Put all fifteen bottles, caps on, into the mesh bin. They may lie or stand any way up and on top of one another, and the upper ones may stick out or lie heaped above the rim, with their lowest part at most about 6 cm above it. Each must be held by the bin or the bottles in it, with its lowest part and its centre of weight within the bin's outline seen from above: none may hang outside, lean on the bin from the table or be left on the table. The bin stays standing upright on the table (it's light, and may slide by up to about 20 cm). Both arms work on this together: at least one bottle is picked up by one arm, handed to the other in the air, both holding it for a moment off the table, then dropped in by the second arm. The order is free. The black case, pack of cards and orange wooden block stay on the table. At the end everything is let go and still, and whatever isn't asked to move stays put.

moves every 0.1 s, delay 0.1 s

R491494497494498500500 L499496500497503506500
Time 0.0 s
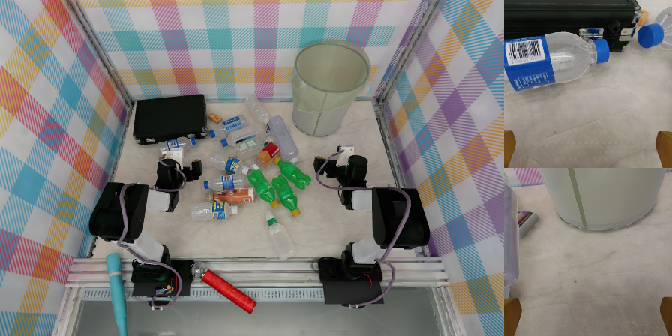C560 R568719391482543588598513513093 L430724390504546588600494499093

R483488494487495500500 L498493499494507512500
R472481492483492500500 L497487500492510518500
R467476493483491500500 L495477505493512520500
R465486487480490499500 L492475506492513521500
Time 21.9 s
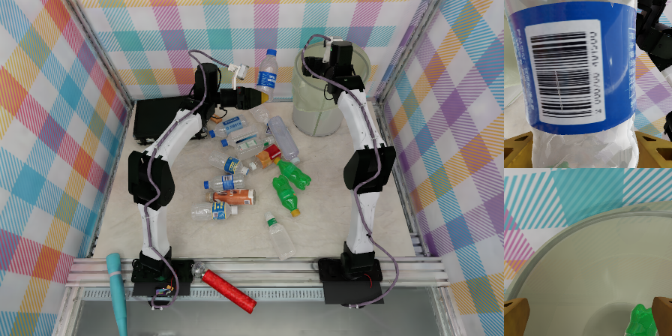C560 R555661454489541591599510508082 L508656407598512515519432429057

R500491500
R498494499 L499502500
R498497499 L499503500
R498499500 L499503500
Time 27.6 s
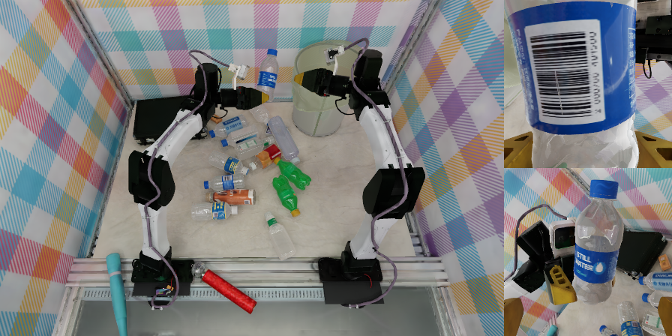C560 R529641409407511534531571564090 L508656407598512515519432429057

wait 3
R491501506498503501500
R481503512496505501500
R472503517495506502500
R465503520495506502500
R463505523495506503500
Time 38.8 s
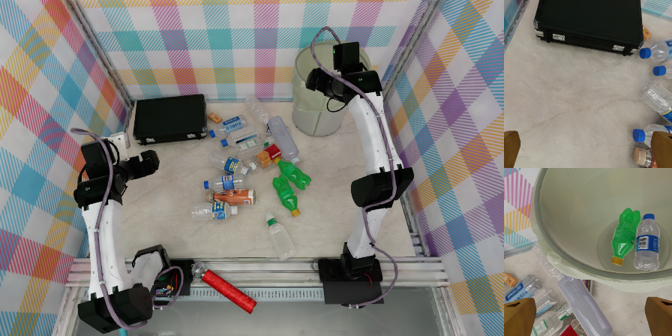C560 R549658418489572569593532482073 L410673360497567574597483520087

R474515458482515514495 L491503495498496503500
R475517462483515512495 L490503495498496503500
R476521465483515510494 L490502495499496503500
R476527465482515509500 L490502495499496503500
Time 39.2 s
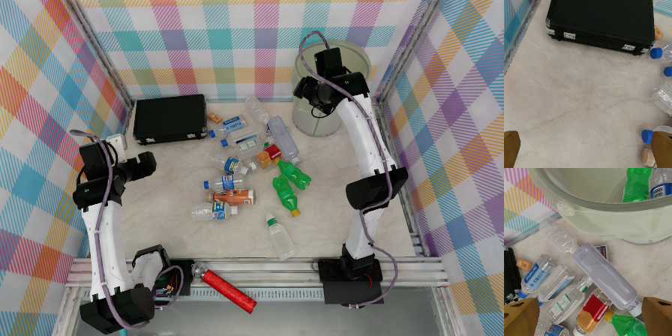C560 R539663410486578561586540469066 L407674358492568573596486524087

R476532466482514507500 L490502495499496503500
R476535467482514506500 L490502495499496503500
R477533469483513505500 L490503495498496503500
R477532470483513504500 L491503495498496503500
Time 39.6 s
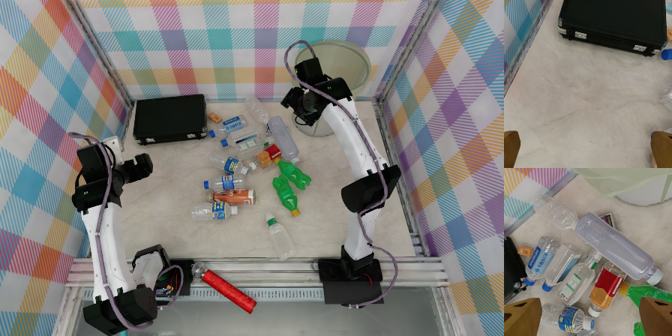C560 R527672403484584551579542455065 L404674356487569571595489528087

R477533471484513502500 L491502495498496503500
R477538472483513501500 L490502495498496503500
R477543472482512499500 L489502495499496503500
R478544473482512498500 L490502495499496503500
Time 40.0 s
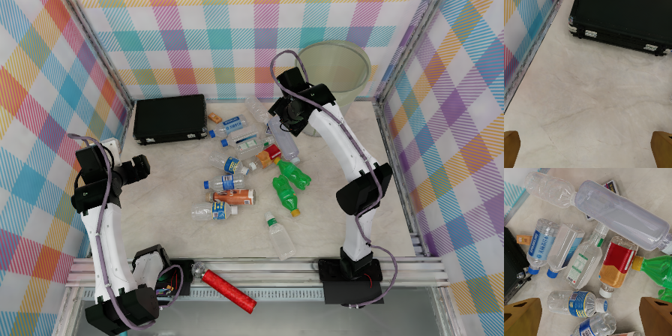C560 R517679398484588544573541446065 L401675355482569570594492532087

R479542472483512497500 L490502495499496503500
R479541471484512497500 L490501496499496503500
R480541470485512496500 L490502496499496503500
R480541471485512495500 L490502496499496503500
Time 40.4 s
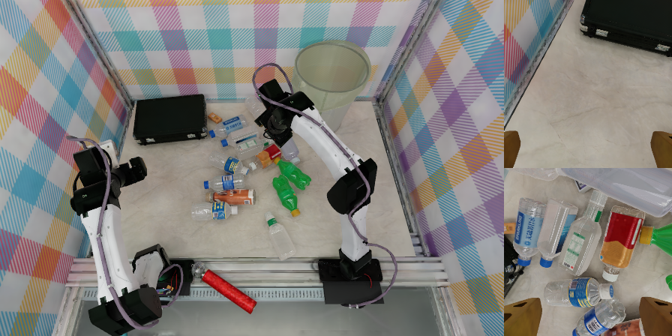C560 R508687393485591538569537438065 L398676353478570568593495535087

R490532478488510495500 L492501497499497503500
R493529480489509495500 L493500498499497503500
R495524481490509495500 L493500498500497503500
R494524481491509494500 L493500498500497502500
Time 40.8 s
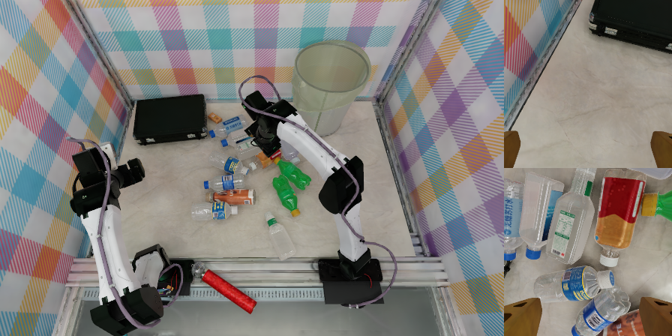C560 R502694390487594533565533432065 L397676352475570567593497538087

R496522482491507494500 L494499498500498502500
R498519484492507494500 L494498500
R502514486493507495500 L495498500500498502500
R502512488494507495500 L496498500
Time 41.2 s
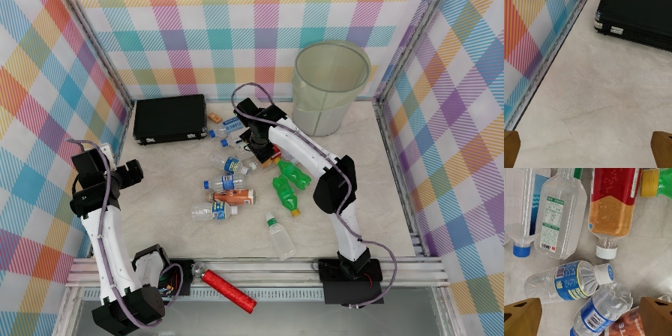C560 R498700387489595529563529428065 L395677351473570566592499539087

R501512488494506495500 L496498500
R501512487494506495500 L497499500
R501511488494505495500 L496499500501498501500
R502510488495505495500 L497499500
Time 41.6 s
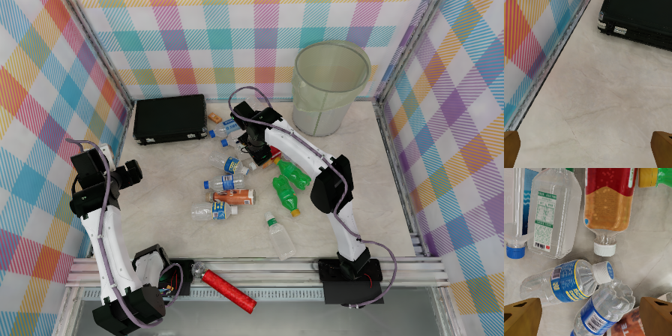C560 R496703386490596528561528426065 L395677351472570565591499540087

R502510489495505495500 L496498501
R504508489495505495500 L497498501
R505507490495504495500 L497498501
R507505491495503495500 L498498502
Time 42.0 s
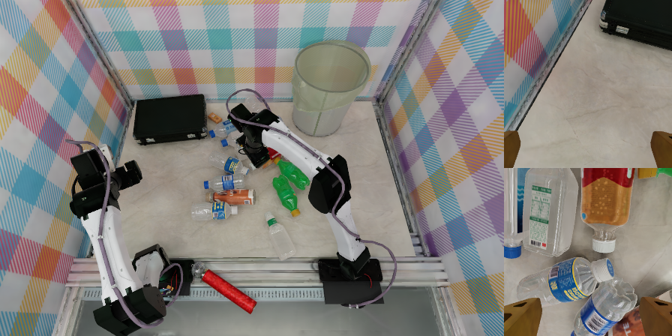C560 R495705385491596527559527424065 L394677351471570565591499541087

R507503492496503495500 L498497502
R507503491496503496500 L498497502
R507503491496503495500 L498497502
R507504490496502495500 L498498502
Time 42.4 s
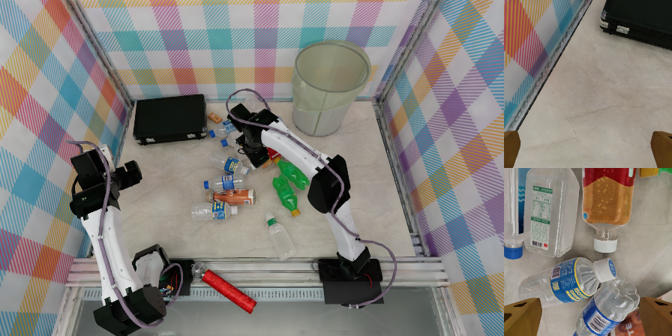C560 R494704386491596527558527423065 L394677351471570565591500541087

R507504491496501495500 L498498502
R508503491496501496500 L499498502
R506502494497500497500 L499498502
R504501497
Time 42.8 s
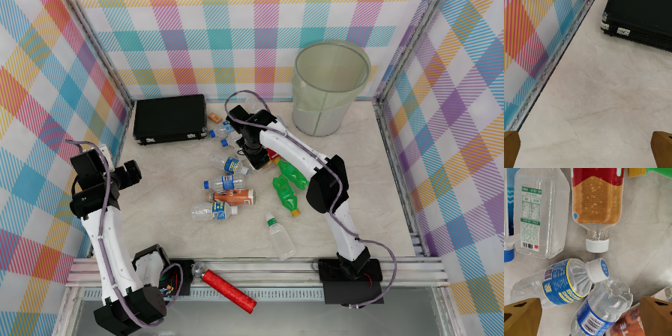C560 R496705384495597525558523422065 L394677351470570565591500542087

R502500499
hold
hold
hold
